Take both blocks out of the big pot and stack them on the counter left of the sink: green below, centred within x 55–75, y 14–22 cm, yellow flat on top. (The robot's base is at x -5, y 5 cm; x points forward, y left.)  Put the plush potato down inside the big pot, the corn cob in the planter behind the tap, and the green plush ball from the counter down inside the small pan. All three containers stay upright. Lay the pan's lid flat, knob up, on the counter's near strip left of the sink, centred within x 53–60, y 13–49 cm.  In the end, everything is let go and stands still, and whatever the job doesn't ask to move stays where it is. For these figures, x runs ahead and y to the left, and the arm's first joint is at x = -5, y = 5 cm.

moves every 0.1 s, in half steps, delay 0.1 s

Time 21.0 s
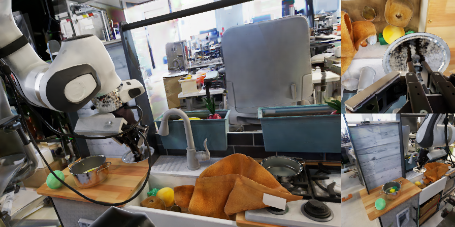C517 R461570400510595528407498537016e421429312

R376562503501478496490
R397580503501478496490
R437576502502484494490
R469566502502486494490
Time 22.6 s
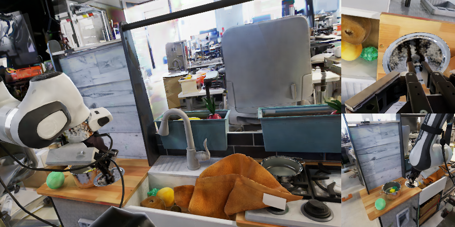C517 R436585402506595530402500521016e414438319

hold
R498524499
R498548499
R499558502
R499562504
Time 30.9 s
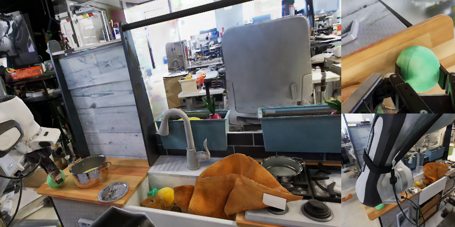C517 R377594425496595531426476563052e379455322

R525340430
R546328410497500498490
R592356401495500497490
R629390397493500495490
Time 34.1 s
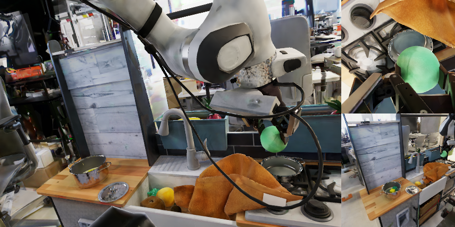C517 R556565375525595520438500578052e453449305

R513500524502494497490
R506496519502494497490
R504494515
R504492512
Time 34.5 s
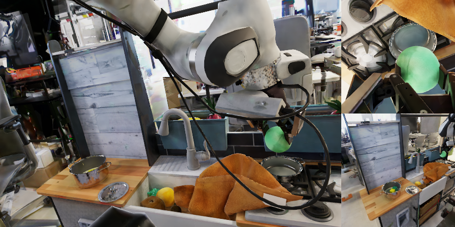C517 R559566376526594521437500578052e455453306

R503494510
R501498506
hold
hold
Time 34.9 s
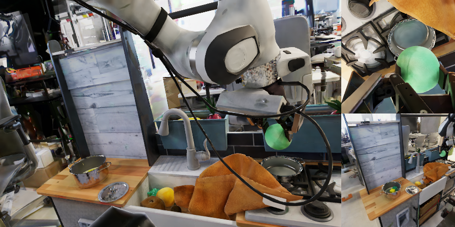C517 R559565378527594522436501577052e455454306

hold
hold
R503520507
R506540509
R510566514
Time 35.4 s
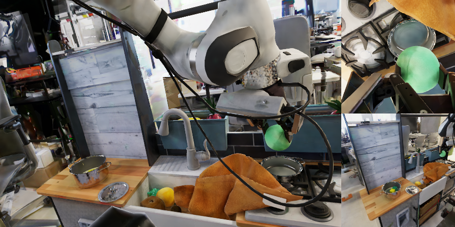C517 R559566378526594521435501576052e455455306

R516582516
R518582515
R520574517
R518558515
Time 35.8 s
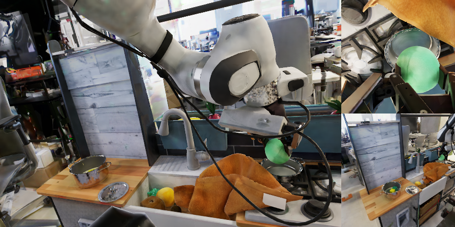C517 R559577379526594521434501575052e457464306

R517544514504506501490
R514534512504506501490
R510528510504506501490
R507518507503506502490
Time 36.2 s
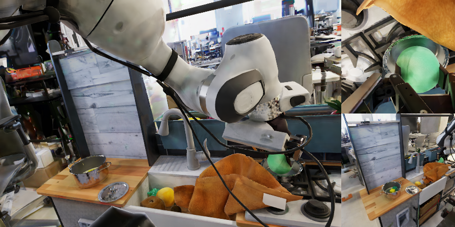C517 R561585380526594521434501575052e458473306

R505510506502506501490
R505502506502506501490
R505498503
R504498501502506501515
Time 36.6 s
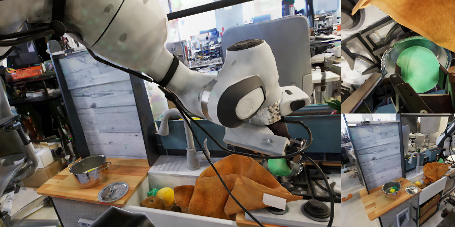C517 R561587381526594522434501575052e458476305

R504500498500506503515
R502500497500504503515
R501500498500502500508
hold
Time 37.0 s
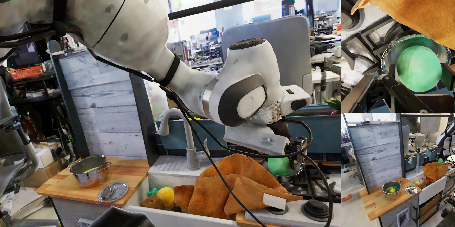C517 R562587381526594522436500577067e459476305

hold
hold
hold
hold
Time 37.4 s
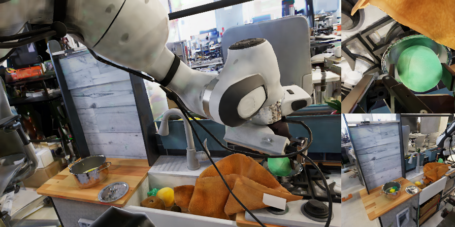C517 R562587381526594522436500577067e459477305

hold
hold
R498474496
R493450493
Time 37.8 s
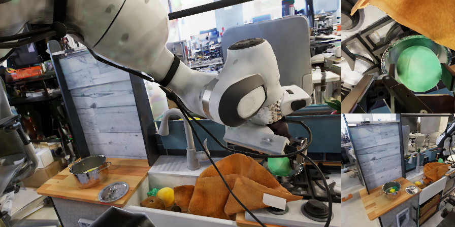C517 R562587381526594522436500577067e459476305

R486406488
R475370483
R429364479497504505477
R385372475495506507477
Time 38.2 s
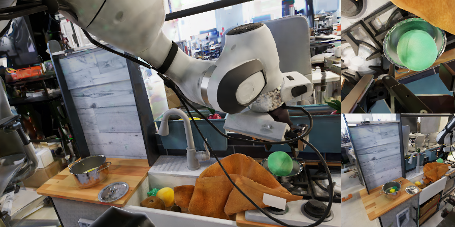C517 R563576382528593524437500577065e457468306

R336420475494512508481
R304464472493518510492
R293494471493522510500
R295506471494524508500
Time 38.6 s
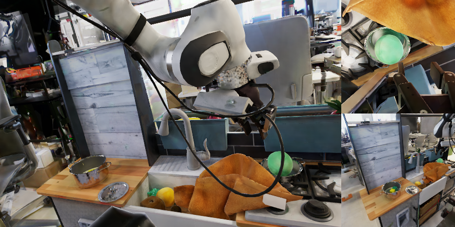C517 R544565386527594522440499580043e447449310

R306504476495524507500
R316498483495524507500
R324492493497524505500
R328488501498524506500
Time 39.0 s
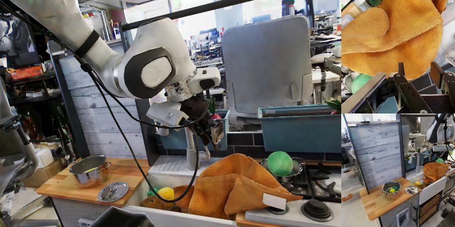C517 R515569389526595516448500585043e430441316

R333488512499524504500
R336488517499524504500
R342486523499524504500
R344486527498526506500
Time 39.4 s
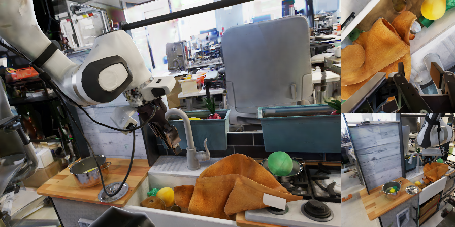C517 R489570395526596513456499590043e413438319

R348484535497526508500
R354484541497526508500
R359486550495524507500
R365486559497524505500
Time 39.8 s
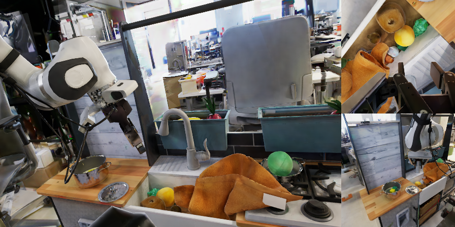C517 R463569404524596511466498594043e397437319

R370488570495522504500
R374488575496522502500
R376500579496522502500
R377510580494524501500
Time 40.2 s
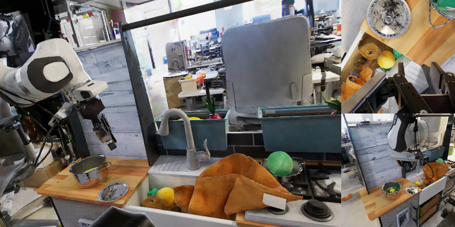C517 R439567415522597508476498597043e386441319

R395538568494522501500
R414562559494520501500
R448568539496516499500
R469566527496514499500
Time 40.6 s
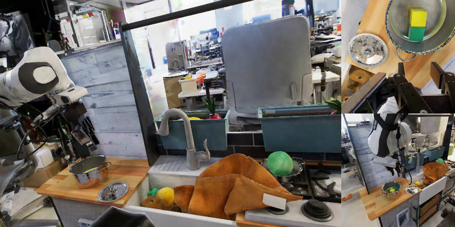C517 R421571424521598504485499599043e380449321

R488544516497510500500
R496520512498506503500
R501502508
R502494504497504505500
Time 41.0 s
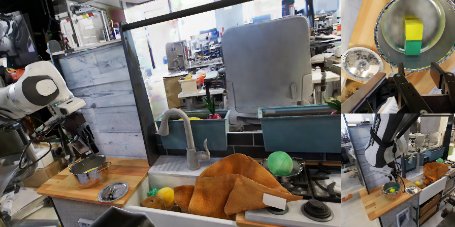C517 R418579427523597503489500599043e380458323

R500492503497504505500
R498494499
R498496499
hold
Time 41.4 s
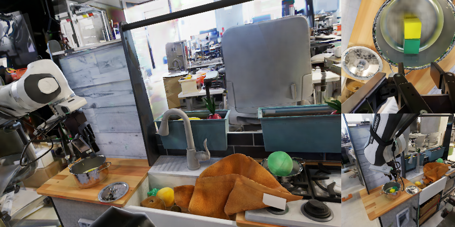C517 R419579427522598502490501599043e381458323

hold
hold
hold
hold
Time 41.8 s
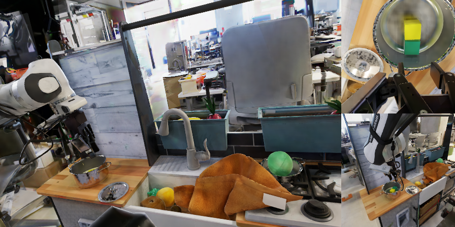C517 R418578427521598501491501600043e381459324

R502512501
R502526501501500498500
R503534502501502498500
R505540503
R505530506
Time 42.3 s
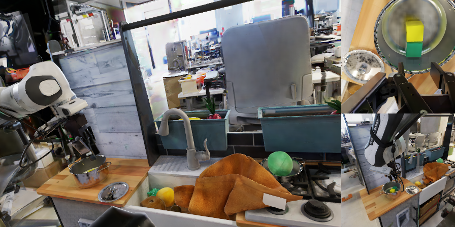C517 R418581426521598500491502600043e381460324

R503518510
R502508511
R499502512
R500500510
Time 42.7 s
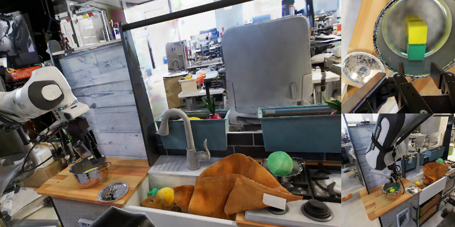C517 R419584426521598500491502600043e381463324

R500500510
R500502507
R501504506
R499520502
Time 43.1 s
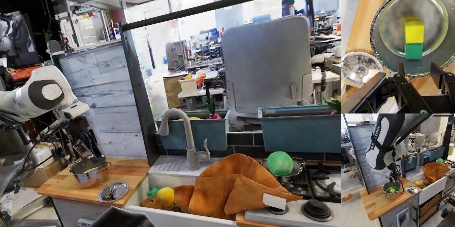C517 R419584427521598501492501600043e381463324

R499538502
R500550500
R502558501
R500552503
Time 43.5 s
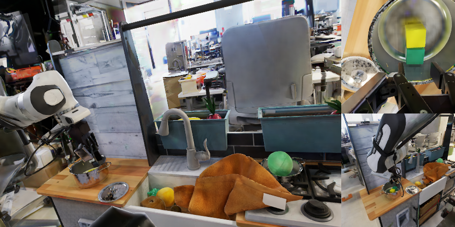C517 R419589427521598501492501600043e382466325

R499542504
R498530506
R497522508
R497512508
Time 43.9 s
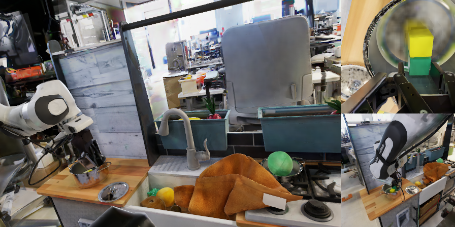C517 R419596426521598501492501600043e383471325

R498504506
R499500504
hold
hold
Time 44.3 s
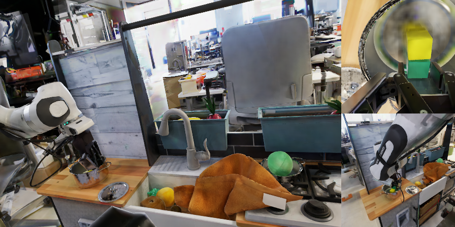C517 R419597427521598501492500600043e384473326

hold
R498500499499500502460
R498500499499500502460
R498500499499500502461
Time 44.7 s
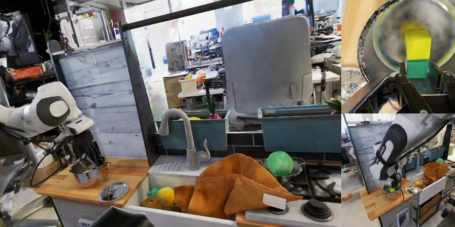C517 R419597427521598502492500600035e384473326

R498500499500500500471
R500500497500500500472
R500500497500500500472
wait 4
R499480492
R499460487
R499430484
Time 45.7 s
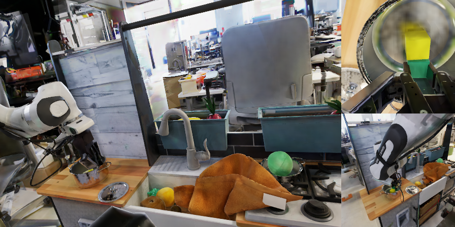C517 R419596428521598502492500600029e384472326

R497404480
R501378478
R502366472
R541380463494488501490
